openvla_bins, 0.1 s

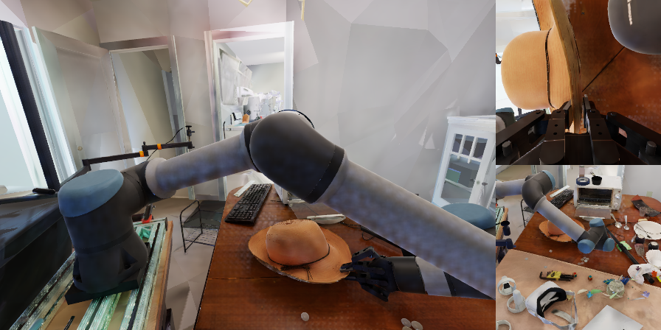R 269 288 539, -79 26 56, 26 96 -8, 10. Camera 492, -5 -96 -27

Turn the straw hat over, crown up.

128 128 128 126 129 126 11
